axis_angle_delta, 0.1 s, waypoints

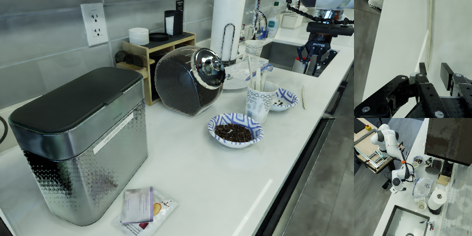R 604 -281 72, -9 11 -99, 79 62 0, 27. Camera 78 571 401, 75 -38 -54, -45 -89 1

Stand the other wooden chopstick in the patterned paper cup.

position: -0.2 -0.1 -0.4; rotation: 0.01 0.45 0.89 0.6; gripper: 2.8
